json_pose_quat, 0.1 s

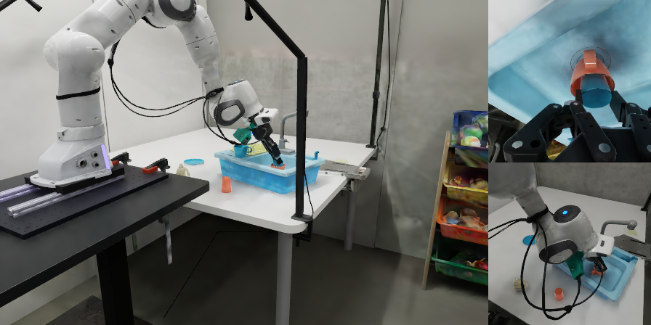R 572 -367 99, 33 -34 -88, 72 69 1, 40. Camera -643 -901 468, 84 47 -28, 49 -87 0
{"arm": {"position": [0.572, -0.367, 0.099], "rotation": [0.226, 0.379, 0.892, -0.093], "gripper": 0.040}}

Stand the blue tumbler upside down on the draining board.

{"arm": {"position": [0.570, -0.367, 0.127], "rotation": [0.224, 0.376, 0.894, -0.092], "gripper": 0.000}}
